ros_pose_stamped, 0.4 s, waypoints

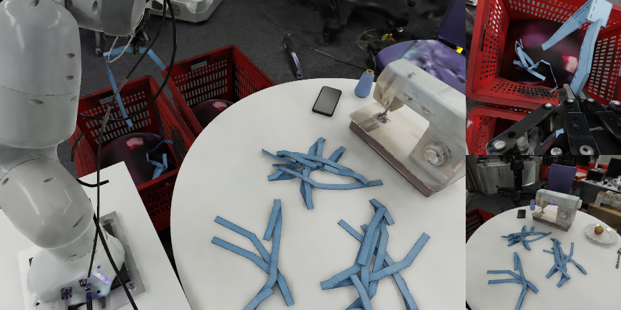R 320 537 247, -27 8 -96, -23 96 14, 4. Camera 144 -432 843, 31 55 -77, 87 -49 0
pose: {position: {x: 0.3204, y: 0.5367, z: 0.2469}, orientation: {x: 0.124, y: -0.982, z: -0.057, w: 0.130}}
gripper: {position: 0.0040}

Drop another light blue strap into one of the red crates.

pose: {position: {x: 0.2905, y: 0.5880, z: 0.1162}, orientation: {x: 0.156, y: -0.974, z: -0.068, w: 0.151}}
gripper: {position: 0.0000}
